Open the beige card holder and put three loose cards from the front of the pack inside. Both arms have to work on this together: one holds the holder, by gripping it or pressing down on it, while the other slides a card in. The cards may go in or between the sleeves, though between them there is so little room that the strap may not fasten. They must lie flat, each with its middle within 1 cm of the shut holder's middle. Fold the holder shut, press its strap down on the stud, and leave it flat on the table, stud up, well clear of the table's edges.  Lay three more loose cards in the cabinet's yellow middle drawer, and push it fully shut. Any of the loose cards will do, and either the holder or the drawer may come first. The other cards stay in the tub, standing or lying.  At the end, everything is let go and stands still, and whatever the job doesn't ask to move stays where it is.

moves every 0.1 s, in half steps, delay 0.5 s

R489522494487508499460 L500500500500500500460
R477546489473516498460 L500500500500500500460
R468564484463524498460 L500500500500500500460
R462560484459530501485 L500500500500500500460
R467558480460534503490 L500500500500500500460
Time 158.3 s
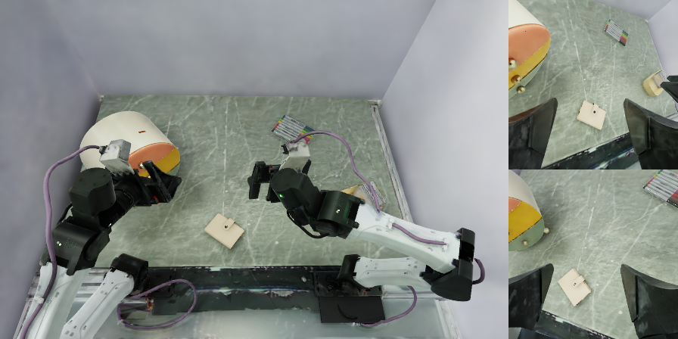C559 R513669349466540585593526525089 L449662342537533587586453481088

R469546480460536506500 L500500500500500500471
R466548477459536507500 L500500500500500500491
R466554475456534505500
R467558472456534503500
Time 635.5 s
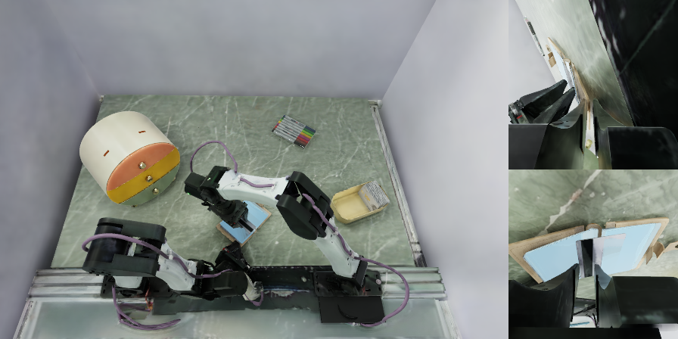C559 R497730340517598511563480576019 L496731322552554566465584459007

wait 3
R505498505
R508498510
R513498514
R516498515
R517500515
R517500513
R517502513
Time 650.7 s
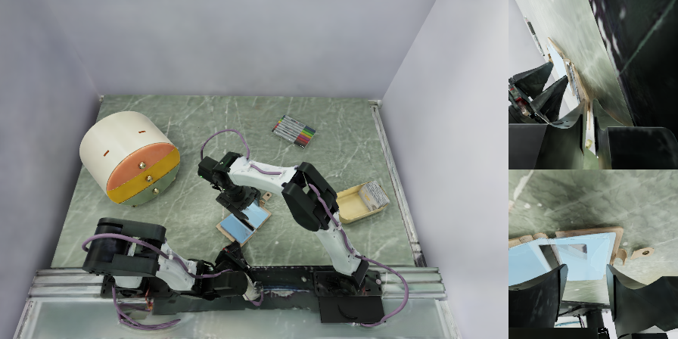C559 R504730350518598509562481576047 L496731322552554566465584459007

R476490474494498518500
R474490473492498518500
R472490473492498518500
R475488479493498516500
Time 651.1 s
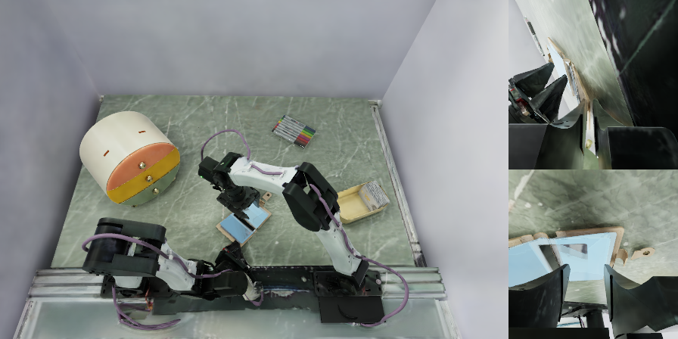C559 R504730350517598510562482576044 L496731322552554566465584459007

R476488483497500513500
R479486486497500513500
R479486486497500513500
R479486486497500513500
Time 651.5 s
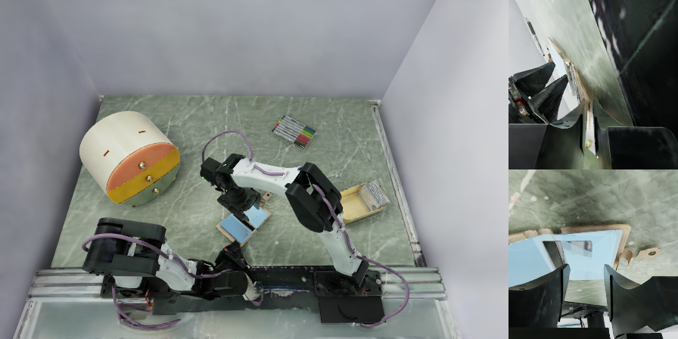C559 R504730348513599508563486577044 L496731322552554566465584459007

R479486486497500513500
R479486490498500511500
R485486495502500508500
R489486498
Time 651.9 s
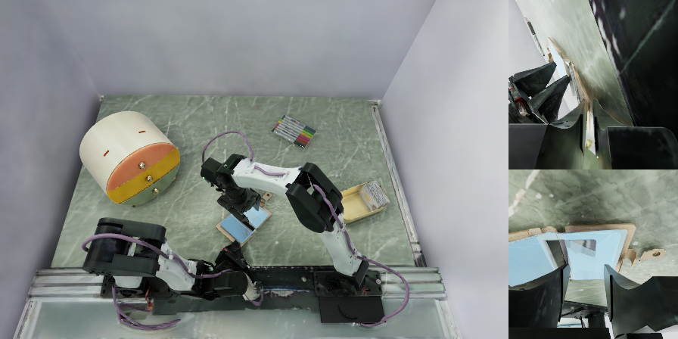C559 R504731347512599507563487577044 L496731322552554566465584459007

R496488501
R500494502
hold
R502502502
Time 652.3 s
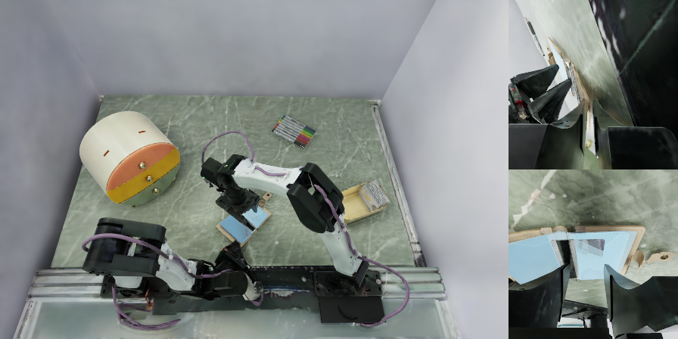C559 R502731346508600504563492577044 L496731322552554566465584459007

R502502502
R502502502
R502502502
R504502501
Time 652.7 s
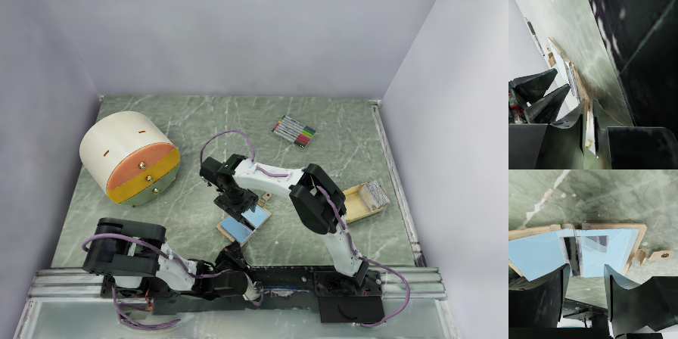C559 R501729345505600505563493577044 L496731322552554566465584459007

R502502502
R502502502
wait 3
R500502502
R499504504
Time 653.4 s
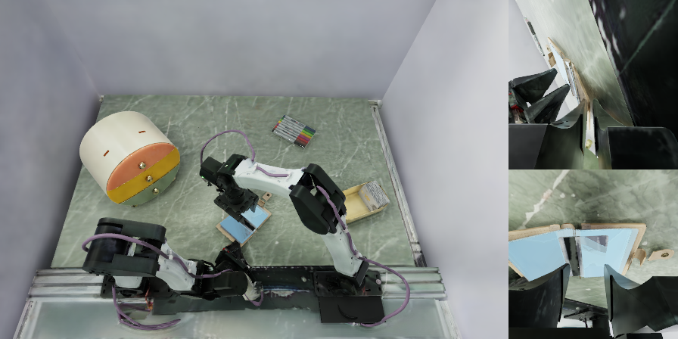C559 R501729345506600505563493577044 L496731322552554566465584459007

R499508504498498498500
R500514502497498497500
R500518502497500495500
R500522502497500495500
R500522502497500495500
R499516504
R500510508
R503508512
R505508515
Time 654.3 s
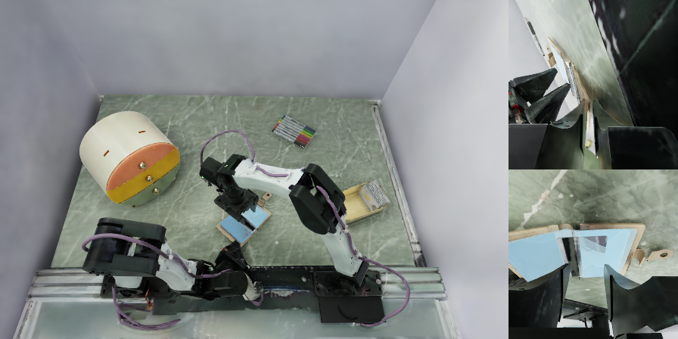C559 R501729346506600505563492577044 L496731322552554566465584459007

R508508517
R508508519
R511508522
R513508524
R513508524
R511508522
R511508522
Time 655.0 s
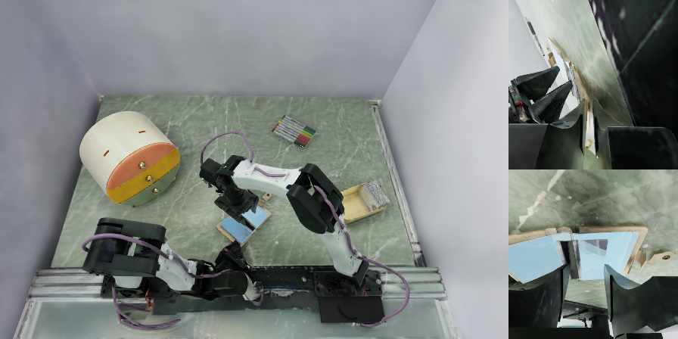C559 R502731346508600505563492577044 L496731322552554566465584459007

R513508522
R513508522
R510508518
R507508515
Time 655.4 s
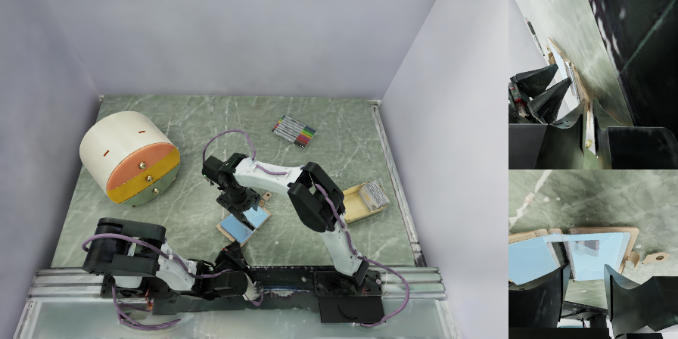C559 R503731347508600504564492577044 L496731322552554566465584459007

R504508511
R504508509
R504508509
R504508509
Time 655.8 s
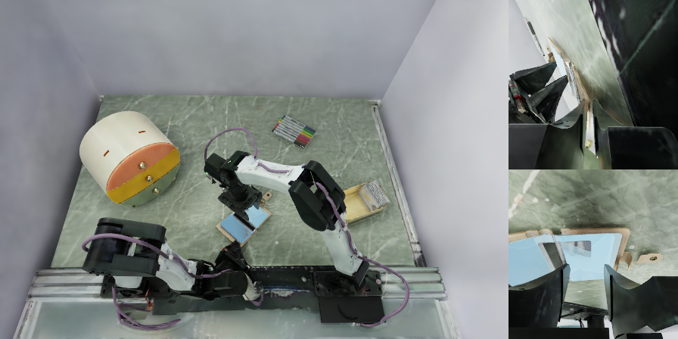C559 R504731349508600504564492577044 L496731322552554566465584459007

R504508509
R502508508
R501506506
R503506505
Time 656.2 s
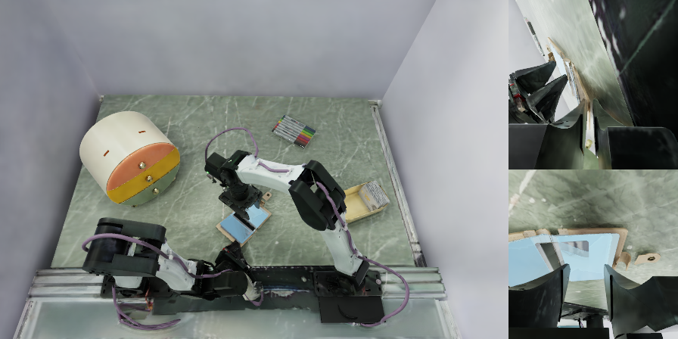C559 R505731350508600504563491577044 L496731322552554566465584459007

R503506505
R503506505
R503506503
R503504503
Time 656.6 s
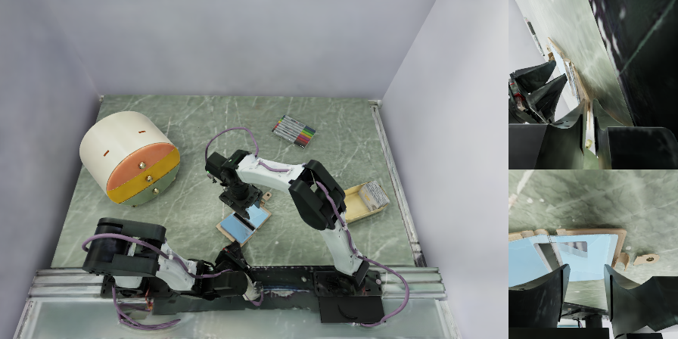C559 R505731350508600504563492577044 L496731322552554566465584459007

R503504505
R503504503
R503504503
R503504503
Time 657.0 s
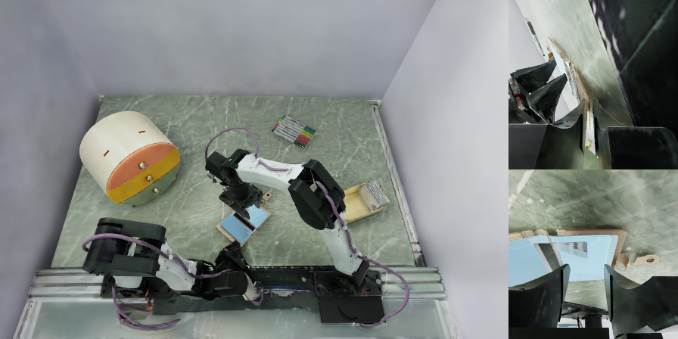C559 R505731350508600503563493577044 L496731322552554566465584459007

R503504503
R503504503
R503504503
R503504503
R503498503
R500492502
R500486502
R498480502
R498480502
R498480502
R498482502
R498482502
R498480502
R498482502
R498482502
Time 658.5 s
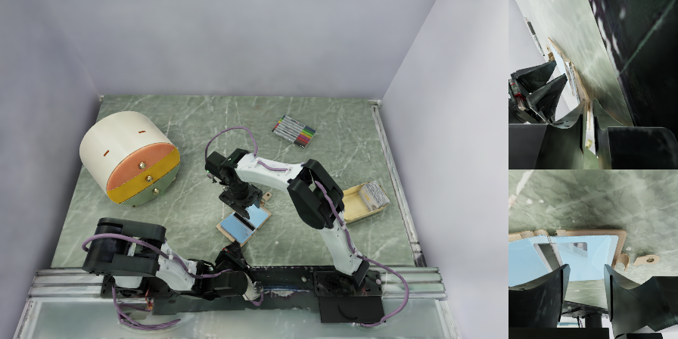C559 R505731350509600502563493578044 L496731322552554566465584459007

R498482502
R497484503
R497486503
R497488503
R497488503
R497490503
R497490503
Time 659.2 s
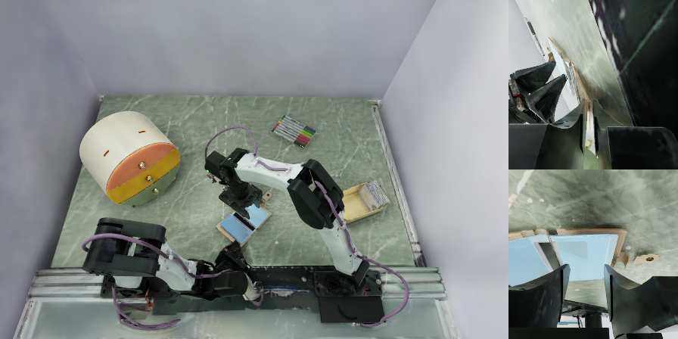C559 R505730350509600502563493578044 L496731322552554566465584459007

R498490502
R498492502
R498492502
R500494500
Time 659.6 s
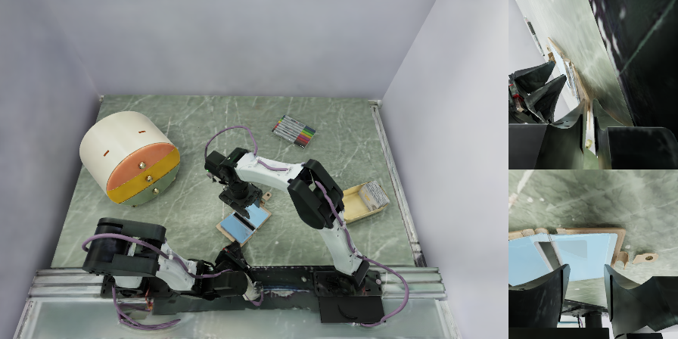C559 R505730350509600502563493577044 L496731322552554566465584459007

hold
hold
hold
R500504498
R500504500
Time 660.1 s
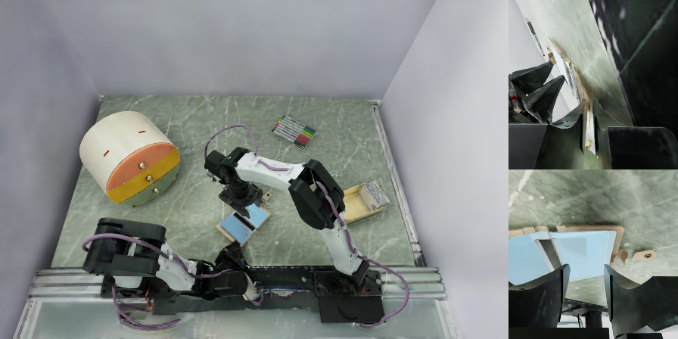C559 R505729350509600503563492577044 L496731322552554566465584459007

R500504500
R500504498
R500504498
R500504498
R497504495495498505540
R492502491491498508540
R488502482486500513528
R485500470479500517500
R482500463476500520500
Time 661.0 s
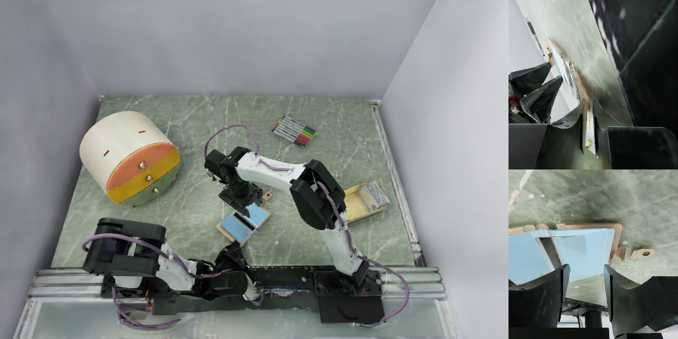C559 R505728350509600503563492577044 L496731322552554566465584459007

R480500455472498522500
R482506453472498520500
R486512452473498516500
R486512456476498513500
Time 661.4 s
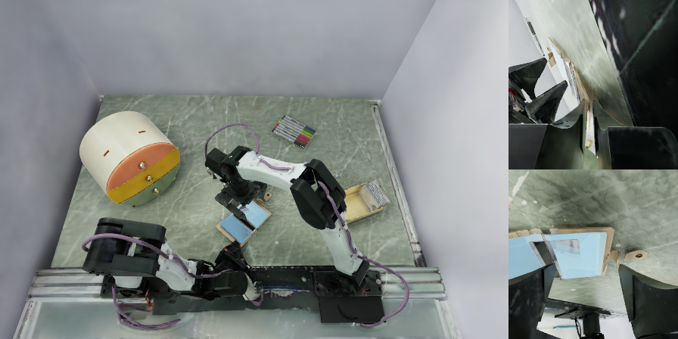C559 R505728353509599507563490577083 L496731322552554566465584459007

R489512457478500511500
R492510461477500509500
R492508461479500509500
R492508461479500509500
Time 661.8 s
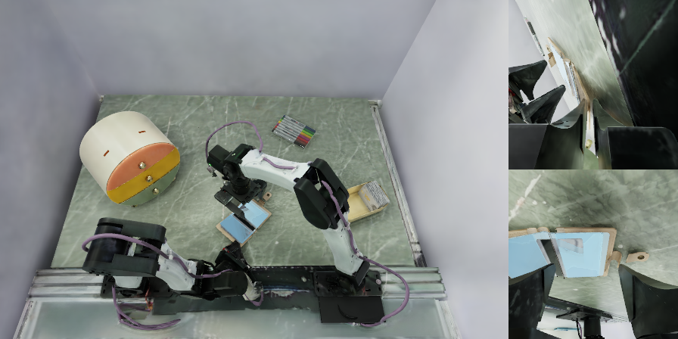C559 R504727352503600504563495577083 L496731322552554566465584459007

R492508461479500509500
R492506465481500508500
R492502471483500508500
R491500479489500506500
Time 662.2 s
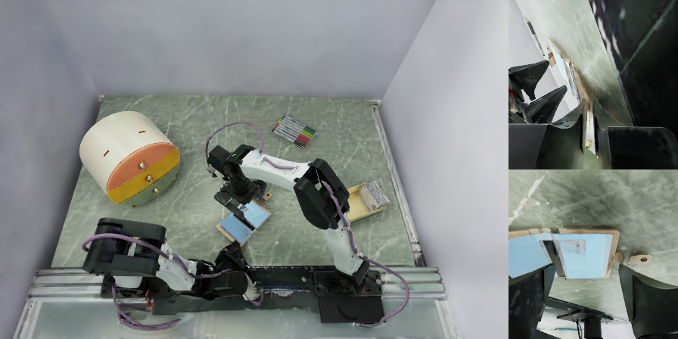C559 R503728352502600503563496577083 L496731322552554566465584459007

R493498487493500504500
R498498492
R499500496
R502500498
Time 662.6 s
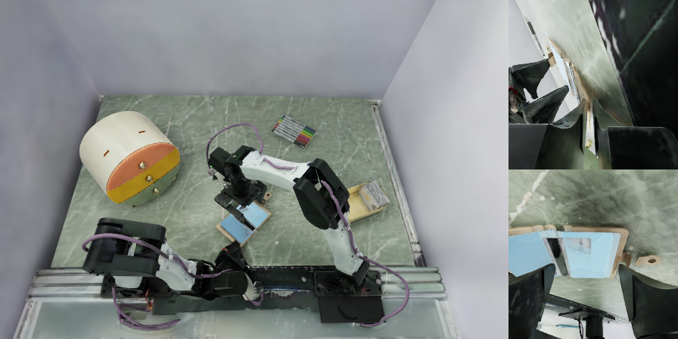C559 R503729349500600498563501577083 L496731322552554566465584459007

hold
hold
R501500504
R499502506
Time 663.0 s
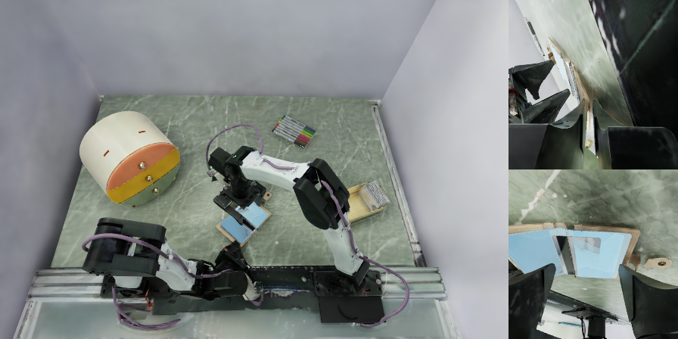C559 R502729347497600494563506577083 L496731322552554566465584459007

R499506506
R501510504500500498500
R501514504
R503518503497500495500
R502518502
R504516501
R500518500
R498516498
R495516495
R492516493
R492518491
R490516490
R490518490
R492516491
R495518495
R495518497
R495518497
R495516497
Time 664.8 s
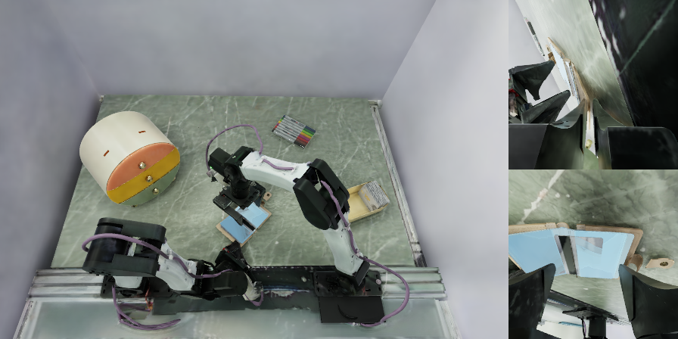C559 R502729347497600494563506577083 L496731322552554566465584459007

R495516497
R496510499
R496506501
R498506500
R498506500
R500506500
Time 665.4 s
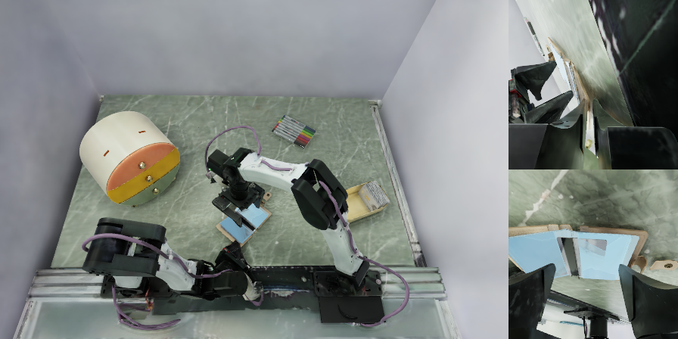C559 R501730346498600493563506577083 L496731322552554566465584459007

R500504498
R500504500
R500504500
R500504500
